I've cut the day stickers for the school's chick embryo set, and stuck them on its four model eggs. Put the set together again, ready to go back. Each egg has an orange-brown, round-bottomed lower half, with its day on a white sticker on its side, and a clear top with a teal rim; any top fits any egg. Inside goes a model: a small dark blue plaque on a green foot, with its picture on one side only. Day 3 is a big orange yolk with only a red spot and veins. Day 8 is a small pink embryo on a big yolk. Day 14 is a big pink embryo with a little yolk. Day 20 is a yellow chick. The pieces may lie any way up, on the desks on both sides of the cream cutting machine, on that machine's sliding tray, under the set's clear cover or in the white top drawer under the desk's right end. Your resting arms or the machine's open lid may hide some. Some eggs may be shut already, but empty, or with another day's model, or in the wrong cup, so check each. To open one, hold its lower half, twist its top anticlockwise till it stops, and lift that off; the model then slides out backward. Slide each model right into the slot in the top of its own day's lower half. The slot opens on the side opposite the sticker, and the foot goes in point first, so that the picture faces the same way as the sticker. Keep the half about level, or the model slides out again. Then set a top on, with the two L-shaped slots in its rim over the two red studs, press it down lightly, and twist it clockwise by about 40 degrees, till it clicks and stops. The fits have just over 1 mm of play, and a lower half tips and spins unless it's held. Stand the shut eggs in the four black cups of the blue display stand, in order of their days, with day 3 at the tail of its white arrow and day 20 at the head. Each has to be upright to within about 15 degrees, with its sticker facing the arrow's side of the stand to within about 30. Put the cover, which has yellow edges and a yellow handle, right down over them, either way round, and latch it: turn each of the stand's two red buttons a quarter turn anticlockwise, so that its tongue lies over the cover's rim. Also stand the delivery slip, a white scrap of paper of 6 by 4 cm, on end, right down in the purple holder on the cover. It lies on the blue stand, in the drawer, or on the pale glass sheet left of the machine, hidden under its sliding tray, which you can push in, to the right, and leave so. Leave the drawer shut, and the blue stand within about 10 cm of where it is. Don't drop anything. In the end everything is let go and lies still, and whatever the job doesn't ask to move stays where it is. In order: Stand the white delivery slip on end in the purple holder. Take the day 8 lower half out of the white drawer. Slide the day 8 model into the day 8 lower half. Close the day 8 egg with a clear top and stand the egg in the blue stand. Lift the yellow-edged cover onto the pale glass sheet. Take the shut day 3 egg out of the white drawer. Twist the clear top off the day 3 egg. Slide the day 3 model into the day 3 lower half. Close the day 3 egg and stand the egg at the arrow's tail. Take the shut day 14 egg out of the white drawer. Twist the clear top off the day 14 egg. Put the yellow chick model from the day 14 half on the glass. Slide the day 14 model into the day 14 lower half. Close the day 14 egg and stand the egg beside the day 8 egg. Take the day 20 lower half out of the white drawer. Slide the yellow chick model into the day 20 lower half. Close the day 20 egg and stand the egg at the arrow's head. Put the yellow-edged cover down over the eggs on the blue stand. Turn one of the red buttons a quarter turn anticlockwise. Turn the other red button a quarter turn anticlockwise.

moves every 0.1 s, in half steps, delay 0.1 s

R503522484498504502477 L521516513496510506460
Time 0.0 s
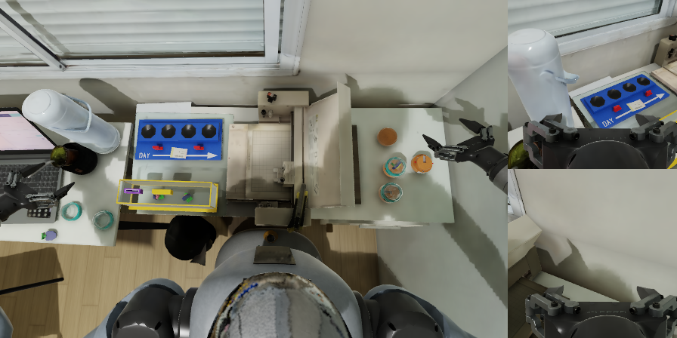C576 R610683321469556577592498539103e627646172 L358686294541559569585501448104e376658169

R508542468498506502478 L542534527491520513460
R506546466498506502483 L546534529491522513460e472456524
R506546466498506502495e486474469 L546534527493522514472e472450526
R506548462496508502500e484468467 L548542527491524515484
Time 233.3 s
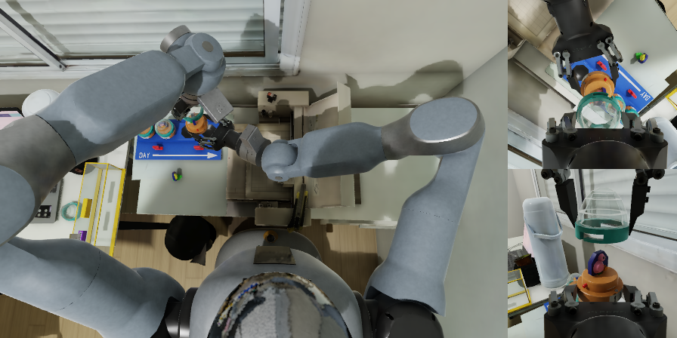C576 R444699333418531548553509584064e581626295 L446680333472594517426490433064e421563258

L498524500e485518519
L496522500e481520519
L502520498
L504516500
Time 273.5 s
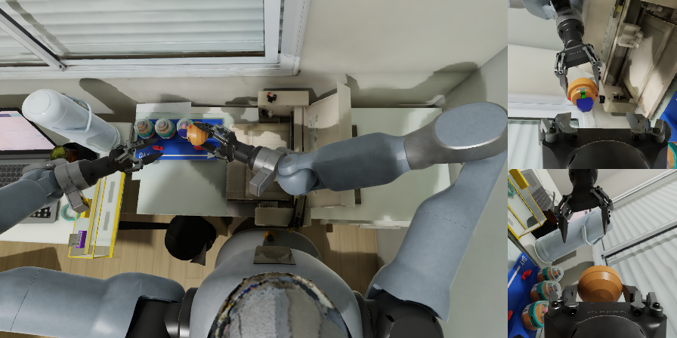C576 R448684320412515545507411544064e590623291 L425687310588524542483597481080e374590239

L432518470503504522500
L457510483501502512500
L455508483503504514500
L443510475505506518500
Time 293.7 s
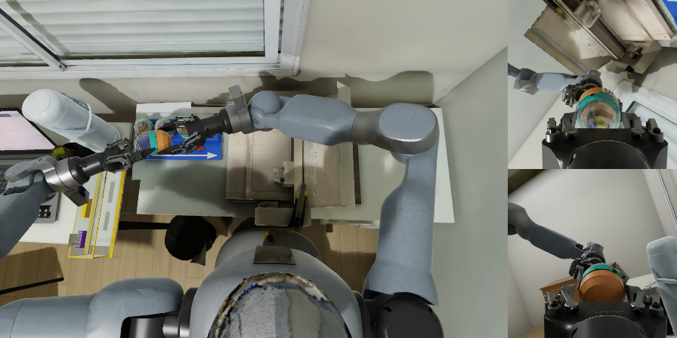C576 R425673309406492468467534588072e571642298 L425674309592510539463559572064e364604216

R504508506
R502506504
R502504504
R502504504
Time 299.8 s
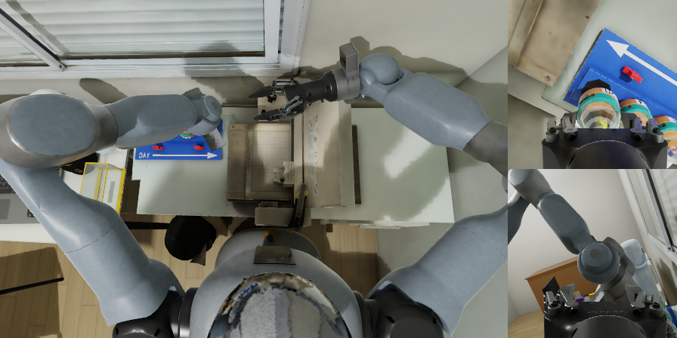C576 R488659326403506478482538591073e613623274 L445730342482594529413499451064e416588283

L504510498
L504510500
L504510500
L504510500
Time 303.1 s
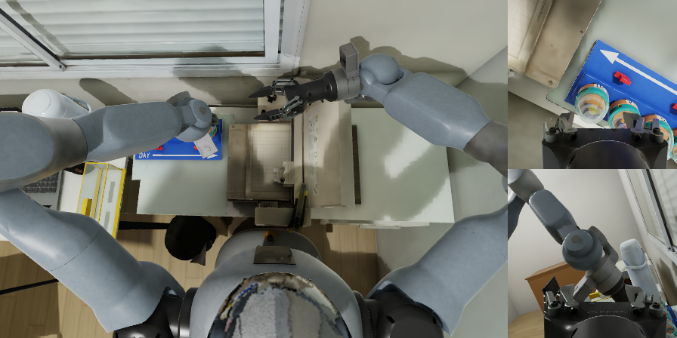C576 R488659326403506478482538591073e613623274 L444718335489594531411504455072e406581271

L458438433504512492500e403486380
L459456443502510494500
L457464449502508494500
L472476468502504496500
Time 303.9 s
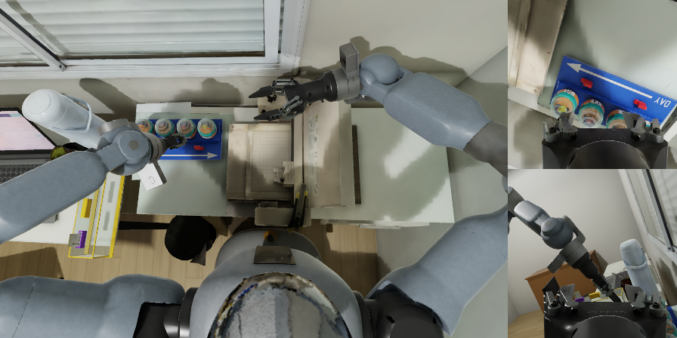C576 R488659326403506478482538591073e613623274 L427703316501594535406513468072e380580233

L455502481500506498500e468532440
L443508479500508498500
L431510478500506498500
L451504487
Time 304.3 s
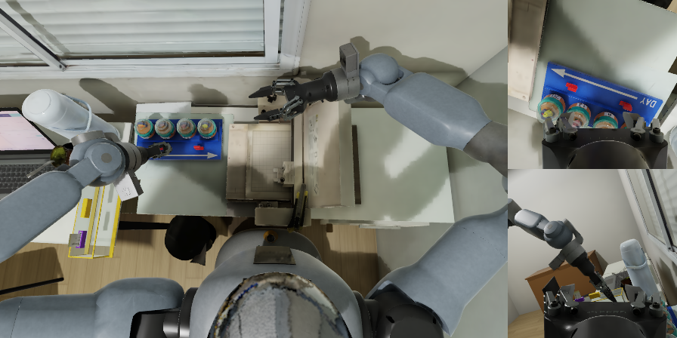C576 R488659326403506478482538591073e613623274 L417705311505594535405515474072e374586220

L449506487498504500500
L439512482496508500500
L423514479496506502500
L447508489
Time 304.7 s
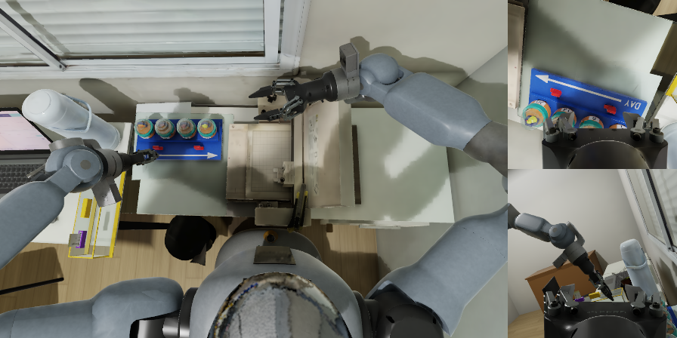C576 R488659326403506478482538591073e613623274 L406707307507594533403515479072e373586212

L447504485498504502500
L437502476494508502500e523468491
L422502471494506504500e528460496
L441502482496504506500
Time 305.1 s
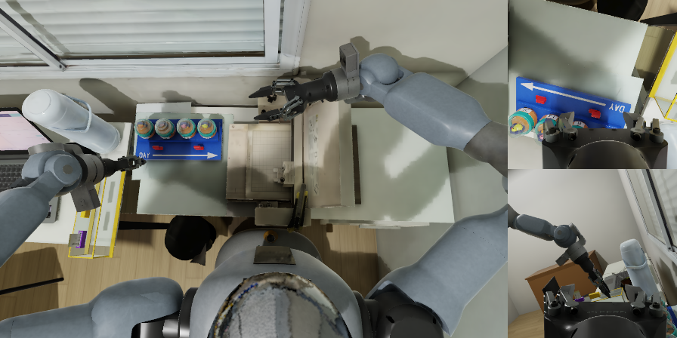C576 R488659326403506478482538591073e613623274 L396708303509595530402514484072e375583209

L447500475494504504500
L442494468492508504500e532462508
L426490463492508506500e541450517
L445494475494506506500
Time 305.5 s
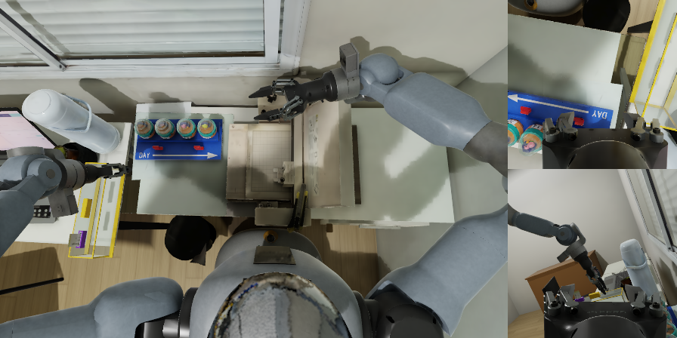C576 R488659326403506478482538591073e613623274 L385708297509597525401512489072e380578209

L450492471492504506500
L446484461490508505500e539460520
L434478458490508507500e550450529
L450486471492506507500
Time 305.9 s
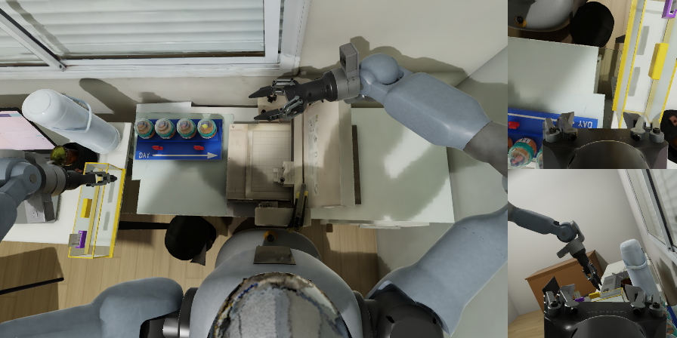C576 R488659326403506478482538591073e613623274 L374705289506598517400507495072e387571212

L454486469490506505500
L448480459488508507500e542466535
L437476454487508509500e555458547
L454484465490506507500
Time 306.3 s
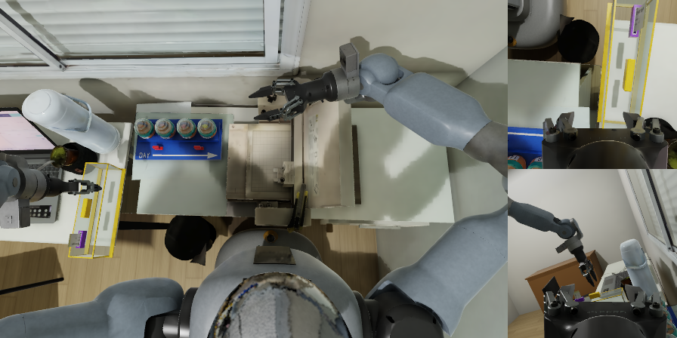C576 R488659326403506478482538591073e613623274 L366701281504600509400504501072e393565217

L458500467490504505500
L458506467490506505500e523488551
L456508467490506505500e528488560
L460504469490506505500
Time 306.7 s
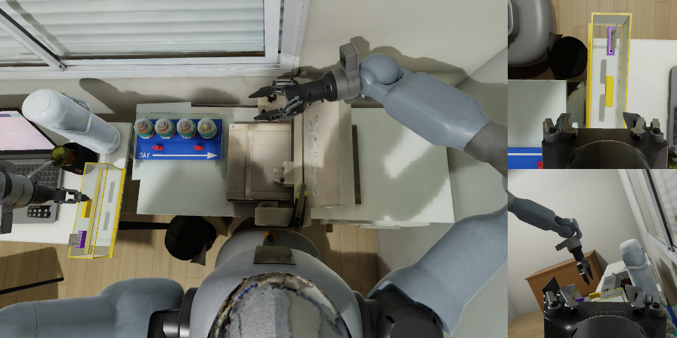C576 R488659326403506478482538591073e613623274 L359702276502600503400501504072e397562223

L473502480494504504500
L486510495e508500527
L494518500e508502533
L494518496
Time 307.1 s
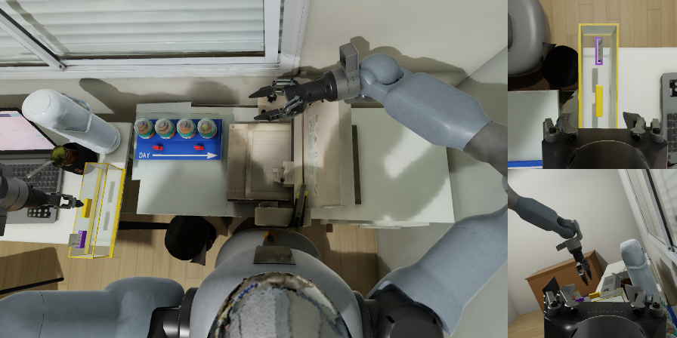C576 R488659326403506478482538591073e613623274 L356704273500600500400500507072e399562229

L494514498
L498514500
L498514500
L500514500e501502516
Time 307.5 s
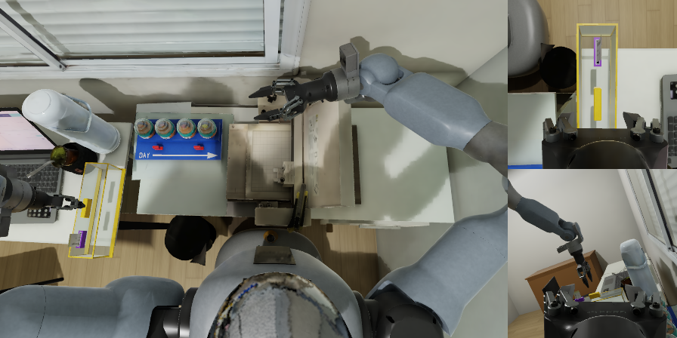C576 R488659326403506478482538591073e613623274 L355707272500600499400500506072e398563232

L500514502e503502518
L498508498
hold
hold
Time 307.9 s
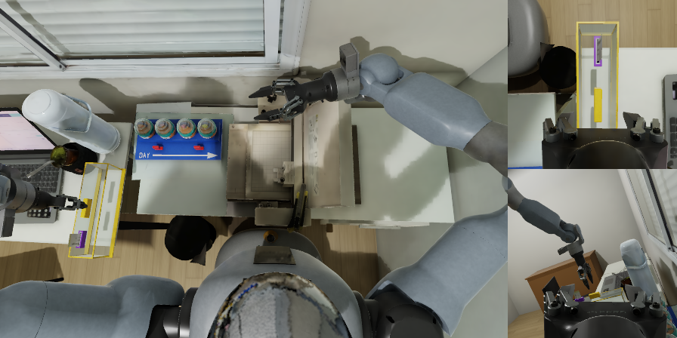C576 R488659326403506478482538591073e613623274 L355709272500600499400500507072e398564234

hold
hold
L498524496500500500463
L496542494502500498463
L502538492500500496472
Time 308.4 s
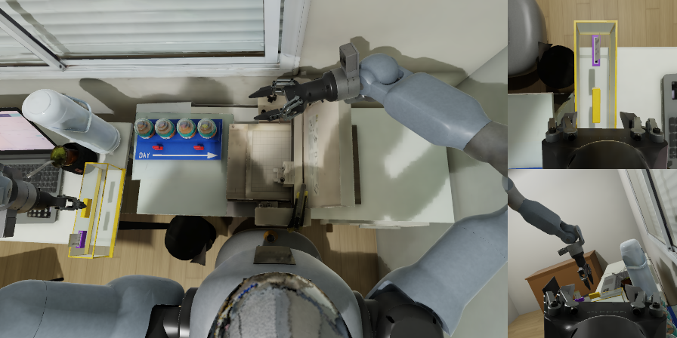C576 R488659326403506478482538591073e613623274 L354712272500600500400500507054e397565234

L498528496500500500490
L496526502
L502526504
L504516504
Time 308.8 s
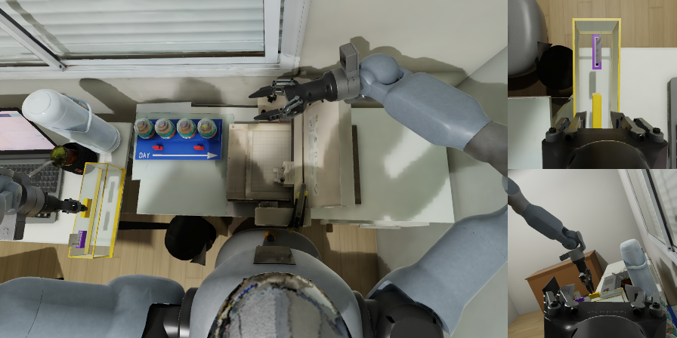C576 R488659326403506478482538591073e613623274 L354718271500600500400500506035e392568236

L502512504
L500514504
L500514504
L500512506
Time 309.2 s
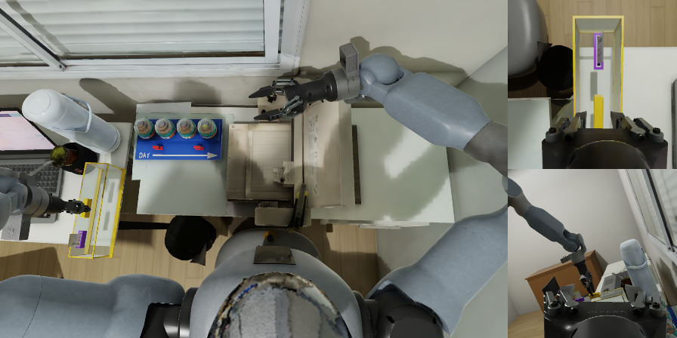C576 R488659326403506478482538591073e613623274 L355721271500600500400500506035e391570236

L500510506
L500512504
L500510506
L500506506
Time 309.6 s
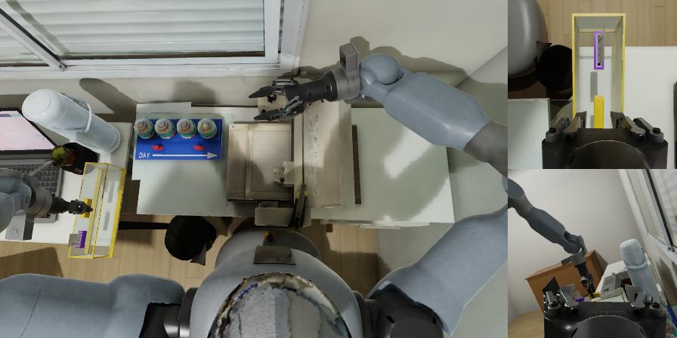C576 R488659326403506478482538591073e613623274 L355724271500600500400500506035e389571237

L498500506
L498498504
L498498504
L498500504
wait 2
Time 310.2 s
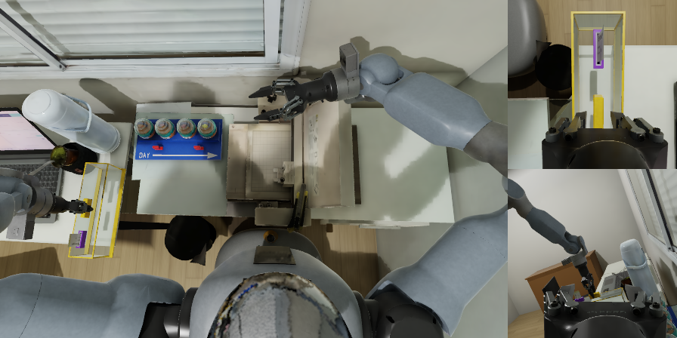C576 R488659326403506478482538591073e613623274 L355724271500600500400500507035e389572237

hold
hold
L500500500500500500465
L500500500500500500465
L500500500500500500476
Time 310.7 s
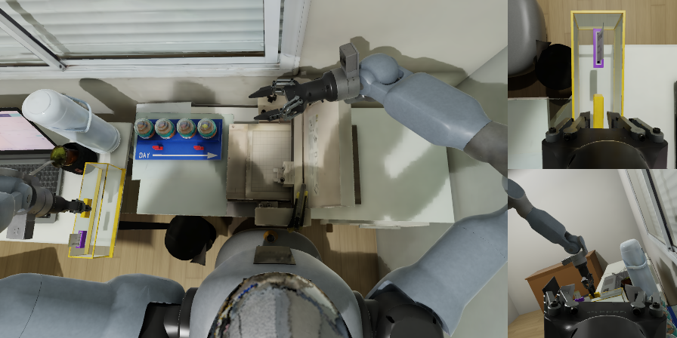C576 R488659326403506478482538591073e613623274 L355724271500600500400500507019e389572237

L500500500500500500488
L500500500500500500487
L500500500500500500487
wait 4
L502466502
L504434502500504500490
L533418524500516502490
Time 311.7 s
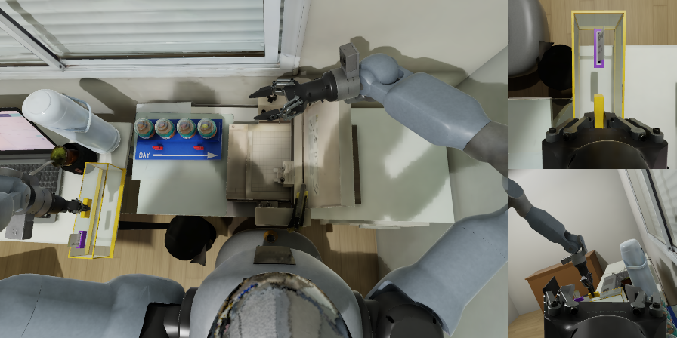C576 R488659326403506478482538591073e613623274 L356720271501600500400501507014e391570237

L564428540500526502490
L581444545500528498490
L566456534500524500490
L556462527500522502490
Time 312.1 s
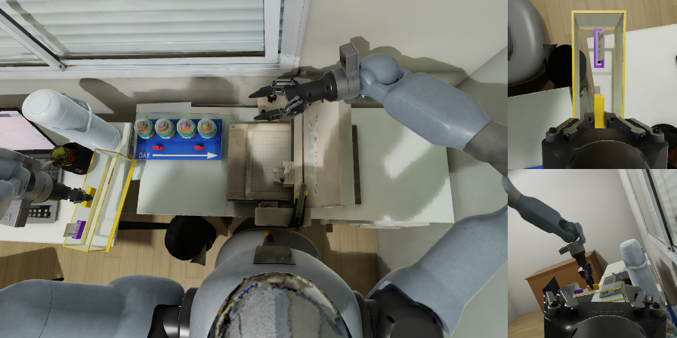C576 R488659326403506478482538591073e613623274 L367708278501600500403501523014e402562235

L541472521500514500490
L553456523500520500490
L568436530500530502490
L586418543502540500490
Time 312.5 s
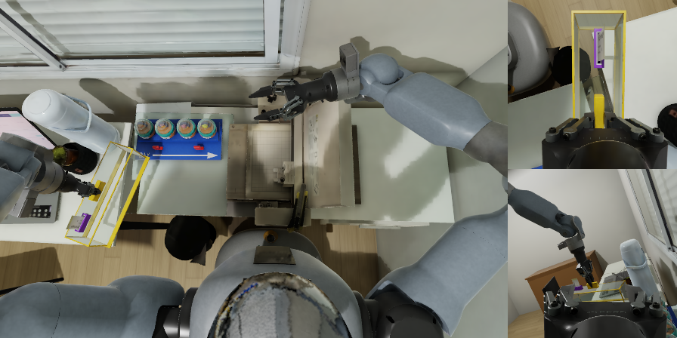C576 R488659326403506478482538591073e613623274 L377700283500600499407501537014e409557233

L582418535502540500490
L576420537502538502490
L576420543502540502490
L563438546502536500490e508494474
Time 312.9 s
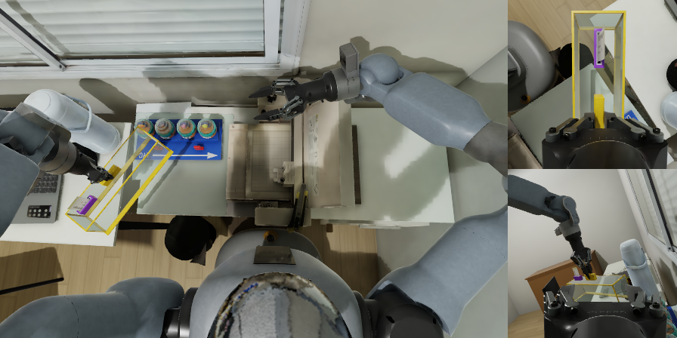C576 R488659326403506478482538591073e613623274 L394685290500600499421501562014e421552228

L549452553504530500490e485502485
L541462553502524500490
L539472558502526502490
L532482566502528502490e484510533
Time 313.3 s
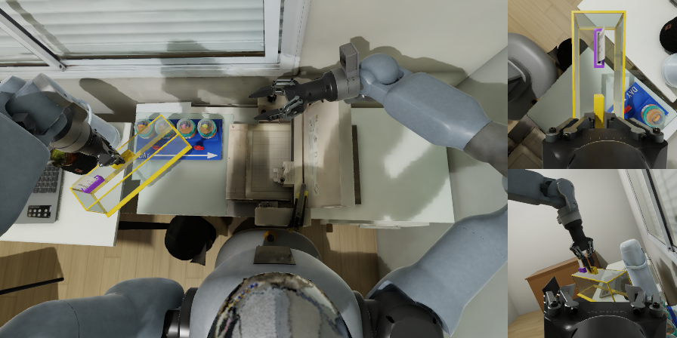C576 R488659326403506478482538591073e613623274 L405676299501600499436501577014e421551227

L530486564502526500490e474514532
L526496568502526500490
L522502573502528500490
L518504565502524500490
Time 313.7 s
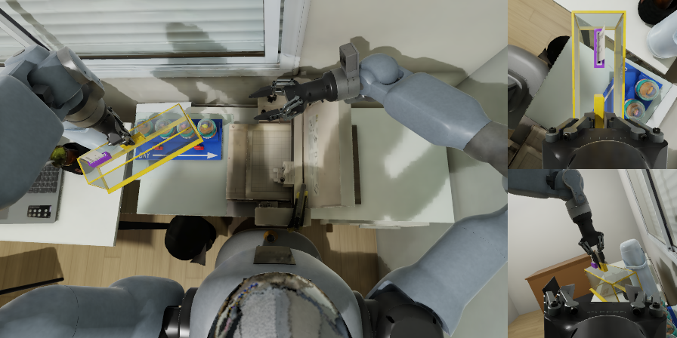C576 R488659326403506478482538591073e613623274 L411676312500600500453501588014e419554235

L514508567502524500490
L512514571502528502490e484526559
L510514563502526500490e483526551
L512514563502526500490
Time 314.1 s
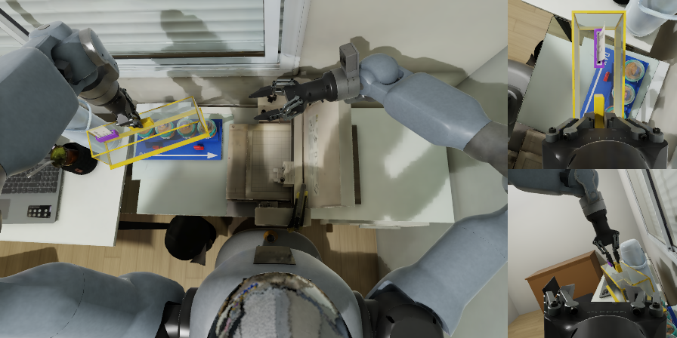C576 R488659326403506478482538591073e613623274 L414679324500600500471500596014e417558246

L514518567500528500490
L512514559502524500490
L509518551502522500490
L505524546502522502490
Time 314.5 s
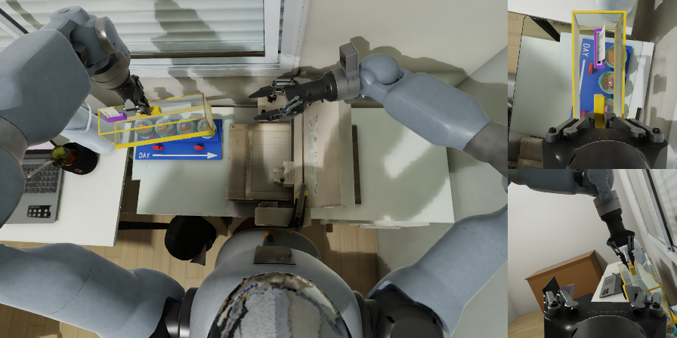C576 R488659326403506478482538591073e613623274 L416683335501600500489500599014e417563257

L508526541502520502490
L506516532502516500490e494520526
L503514520502510500490e491516515
L501514512
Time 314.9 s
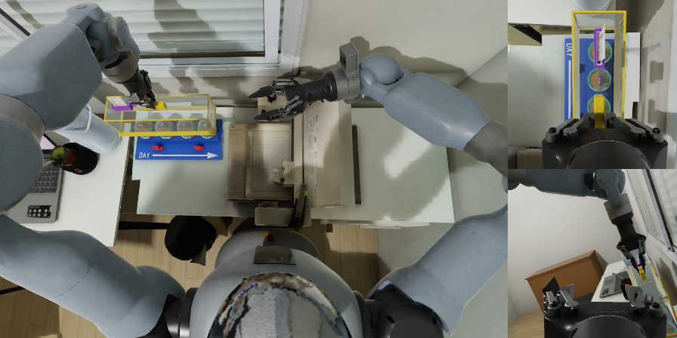C576 R488659326403506478482538591073e613623274 L418689341500600500502500600014e417567263

L502514506
L502512504
L500510504
L500510502
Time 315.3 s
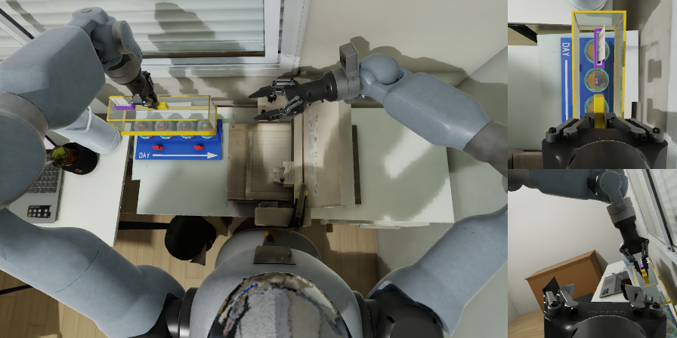C576 R488659326403506478482538591073e613623274 L418692342500600500502500600014e416569265

L502508502
L502508502
L500506502
hold
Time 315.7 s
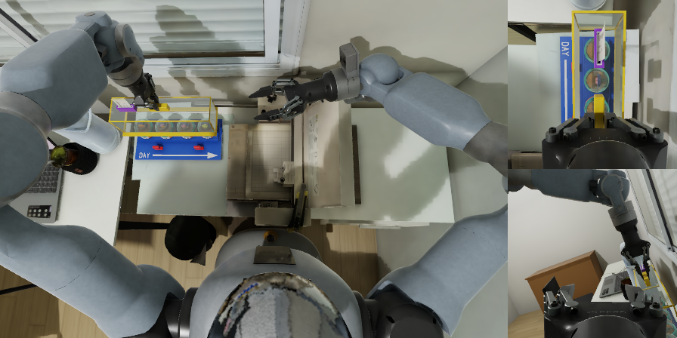C576 R488659326403506478482538591073e613623274 L418694342500600500503500600014e416570266

hold
L500496502
L500496502
L502496502
L502496502
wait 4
L498510502
L496520502
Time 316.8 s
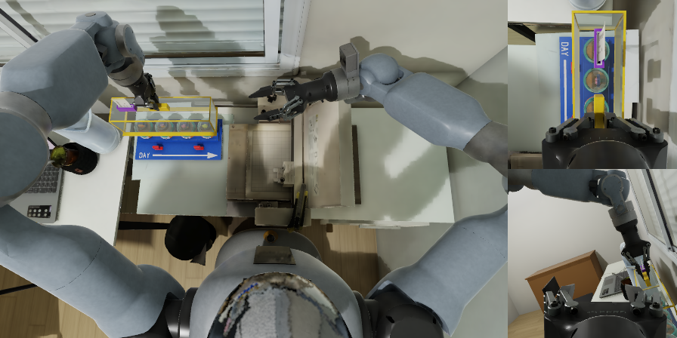C576 R488659326403506478482538591073e613623274 L418694342500600501502499600014e416570266

L496528500
L496530498
L496538498
L496544496
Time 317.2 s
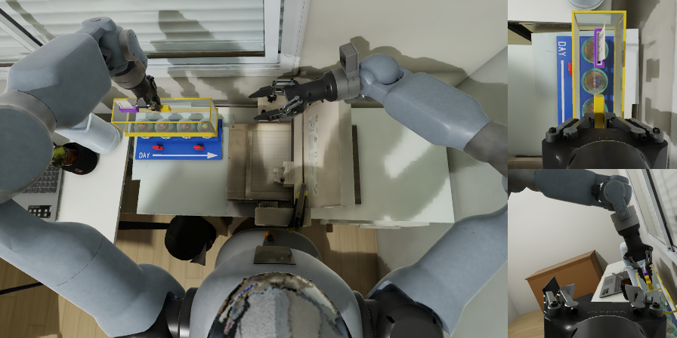C576 R488659326403506478482538591073e613623274 L417699343500600501503499600014e416572268

L498546496
L498544496
L498542496
L498536496
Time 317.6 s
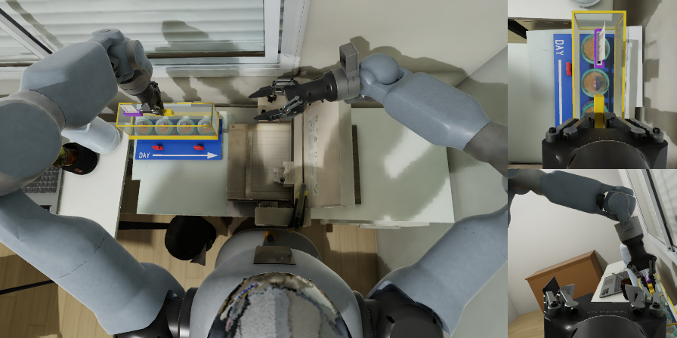C576 R488659326403506478482538591073e613623274 L417707343500600501503499600014e415575272

L500530496
L500518496
L500516496
L498516498
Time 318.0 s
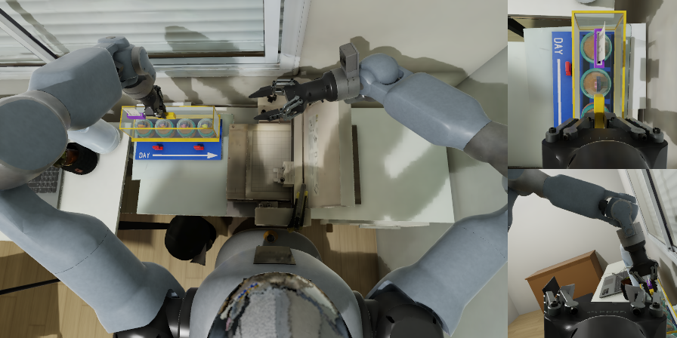C576 R488659326403506478482538591073e613623274 L417711343500600501503499600014e415577274

L498518496
L498518498
L498516498
L498516498
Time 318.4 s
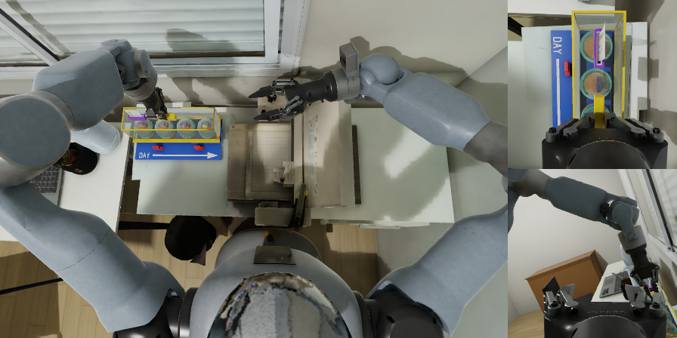C576 R488659326403506478482538591073e613623274 L417714343500600501503499600014e415578275

L498512500
L498508498
hold
hold
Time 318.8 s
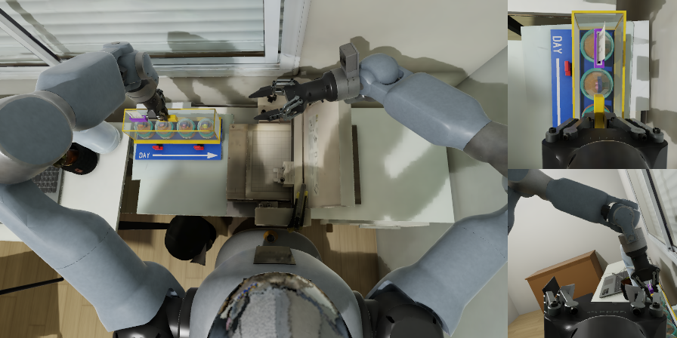C576 R488659326403506478482538591073e613623274 L417716343500600501503499600014e415579276

hold
L498506500
L498508500
L498510500
L500512502
L500514502
